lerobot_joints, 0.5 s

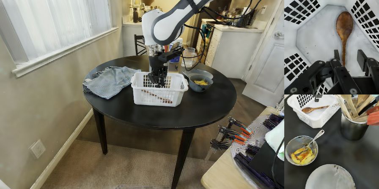R joints 2 25 18 -113 -10 124 17, 522 176 90, -21 -10 -97, -19 98 -6, 37. Camera 67 640 449, 67 -50 -55, -59 -80 2
{"j1.pos": 2.3, "j2.pos": 24.7, "j3.pos": 17.9, "j4.pos": -113.2, "j5.pos": -10.2, "j6.pos": 123.8, "j7.pos": 16.9, "grip.pos": 42}

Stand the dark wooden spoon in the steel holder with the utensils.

{"j1.pos": 3.4, "j2.pos": 29.9, "j3.pos": 16.6, "j4.pos": -113.4, "j5.pos": -12.5, "j6.pos": 128.9, "j7.pos": 18.9, "grip.pos": 42}
